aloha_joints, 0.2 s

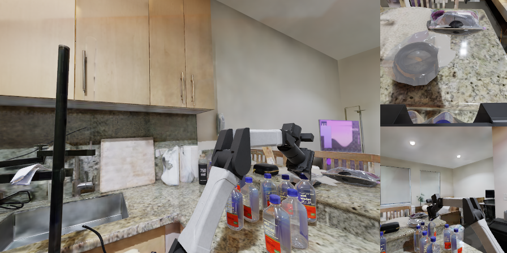R joints 2 126 125 -33 0 0, 597 23 186, 83 3 -56, 4 -100 0, 26. Camera -128 -317 376, 48 87 6, 88 -48 -3
[0.040, 2.192, 2.181, -0.579, 0.003, -0.002, 0.36]

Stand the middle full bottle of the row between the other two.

[0.042, 2.132, 2.118, -0.549, 0.002, -0.009, 0.00]
